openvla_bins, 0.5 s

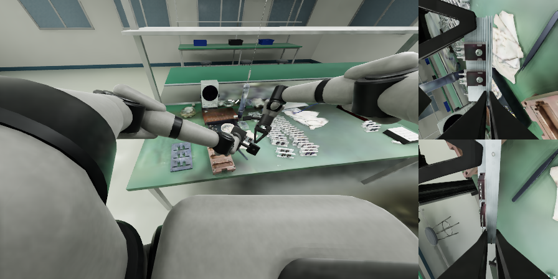R 240 8 600, -34 91 25, 33 -13 93, 8. L 157 -8 607, 45 -6 89, -42 86 27, 3. Base. Camera 567, 0 -70 -72

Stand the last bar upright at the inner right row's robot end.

128 127 128 128 128 128 0 128 127 128 129 128 128 57 128 128 128
